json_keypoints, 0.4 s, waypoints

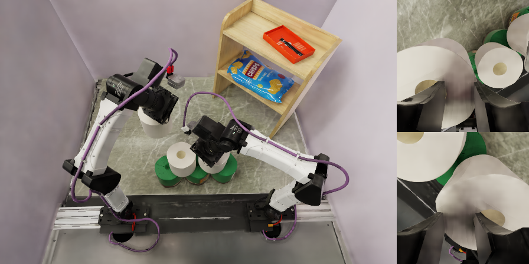R 161 -40 224, 24 30 -92, 78 -62 0, 36. L 268 121 352, 41 -33 -85, -63 -78 0, 35. Camera -164 27 976, 51 -4 -86, -3 -100 2
{"right": {"points": [132.7, -75.7, 334.6, 139.2, -22.1, 223.8, 183.1, -56.9, 223.7]}, "left": {"points": [218.3, 160.7, 454.1, 250.4, 99.8, 352.1, 284.7, 142.5, 352.1]}}

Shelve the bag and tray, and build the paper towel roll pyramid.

{"right": {"points": [133.4, -73.5, 332.2, 144.8, -25.6, 220.9, 177.2, -51.2, 220.8]}, "left": {"points": [218.3, 160.7, 454.1, 254.6, 105.0, 352.1, 280.6, 137.2, 352.1]}}
